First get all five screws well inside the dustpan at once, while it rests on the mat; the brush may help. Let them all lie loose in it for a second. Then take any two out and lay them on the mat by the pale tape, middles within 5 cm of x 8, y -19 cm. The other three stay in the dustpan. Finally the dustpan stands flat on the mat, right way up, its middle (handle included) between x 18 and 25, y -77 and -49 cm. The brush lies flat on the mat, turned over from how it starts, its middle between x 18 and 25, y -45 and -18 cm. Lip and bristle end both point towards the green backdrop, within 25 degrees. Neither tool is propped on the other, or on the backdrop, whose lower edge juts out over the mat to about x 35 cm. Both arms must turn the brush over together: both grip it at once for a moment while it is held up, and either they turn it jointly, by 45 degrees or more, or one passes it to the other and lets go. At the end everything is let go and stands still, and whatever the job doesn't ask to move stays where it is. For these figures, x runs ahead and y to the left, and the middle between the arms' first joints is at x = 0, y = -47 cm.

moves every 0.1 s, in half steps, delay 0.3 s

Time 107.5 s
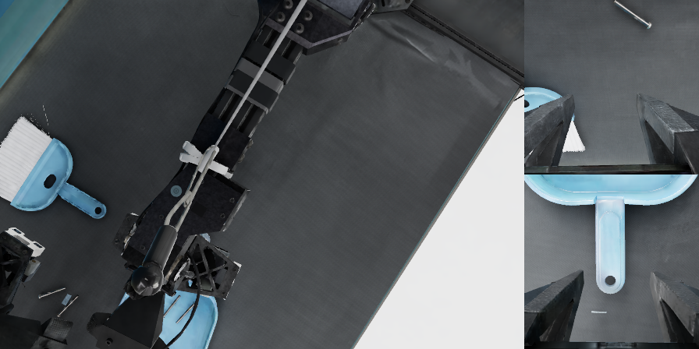C584 R471663241498600494410501543045 L415657234492599507442501419043

R507488488 L491512477491498494500
R508492490503498501500 L490510475493498493500
R506490491 L490510475493498493500
R507492488503498501500 L490512475490498492500
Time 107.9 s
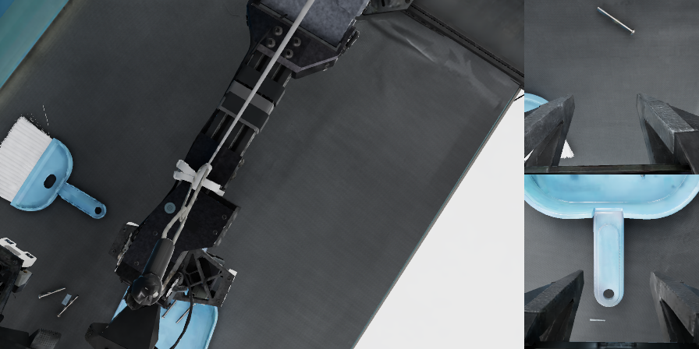C584 R470665239499600497410501543045 L414657231495600505442501419043

R507488488 L494510480491498494500
R509484492 L496510483492498496500
R510476493 L498510487493498497500
R508476494 L500510490
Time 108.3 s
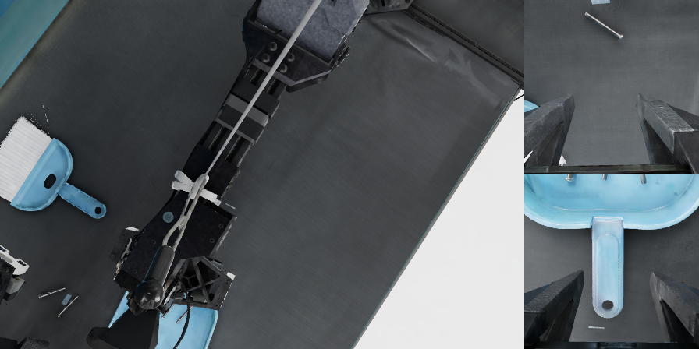C584 R470668239500600499410501543045 L412657228498600503442501419043

R511476495 L498510489
R511476495 L499510488
R508476494 L500508493
R505478497 L501506497
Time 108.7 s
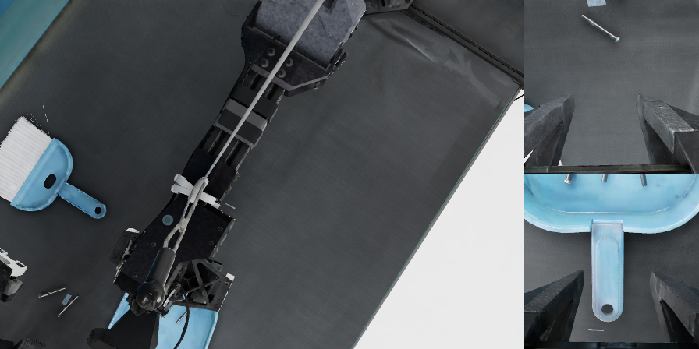C584 R470668238500600500409501543045 L412657227499600502442501418043

R499478498 L499504498
R501480497
R499486498
R500494500
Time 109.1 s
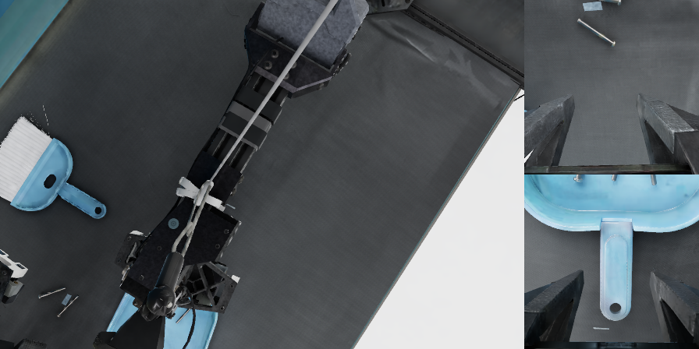C584 R471668238500600500409500542045 L412658226499600500443500418043

hold
hold
hold
hold
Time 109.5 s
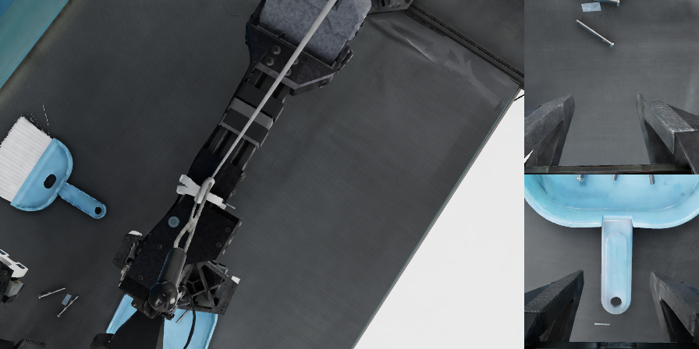C584 R471666237500600499409500542045 L412658226499600500443499418043

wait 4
R500522500
R498542501502502499500
R498548501
R501554504
R501550504
